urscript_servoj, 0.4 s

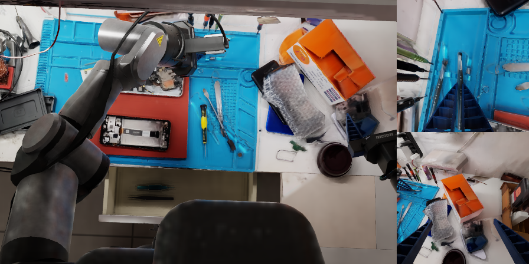R joints 19 -22 -34 -141 123 -71 70, 337 -328 225, 78 20 -60, 25 -97 1, 101. L joints -59 16 -38 -39 -112 -53 -19, 518 19 22, 24 -47 -85, -97 -13 -20, 7. Camera 138 7 1120, 17 1 -99, 4 -100 0
servoj([0.3305, -0.3854, -0.5866, -2.4679, 2.1430, -1.2337, 1.2263]) # right
rq_move(0) # right
servoj([-1.0305, 0.2763, -0.6586, -0.6802, -1.9617, -0.9174, -0.3309]) # left
rq_move(239) # left

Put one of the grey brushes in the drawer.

servoj([-1.0026, 0.3476, -0.6773, -0.8691, -2.0014, -0.9791, -0.4560]) # left
rq_move(255) # left
